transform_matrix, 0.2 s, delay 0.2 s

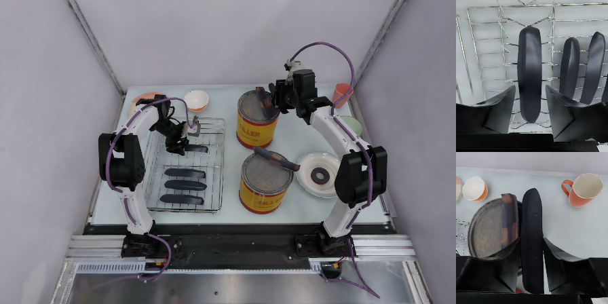R 490 -163 229, 81 27 -52, 21 -96 -17, 37. L 367 206 98, -4 -57 -82, -100 5 1, 53. Camera -176 11 953, 52 2 -86, 0 -100 -2
right matrix: 0.550 0.207 0.809 0.490 -0.029 -0.963 0.267 -0.163 0.834 -0.171 -0.524 0.229; gripper: 0.037
left matrix: -0.037 -0.999 -0.039 0.367 -0.821 0.053 -0.568 0.206 0.569 0.011 -0.822 0.098; gripper: 0.053

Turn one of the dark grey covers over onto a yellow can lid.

right gripper: 0.027
left matrix: -0.040 -0.999 -0.035 0.367 -0.822 0.053 -0.567 0.206 0.568 0.006 -0.823 0.100; gripper: 0.051
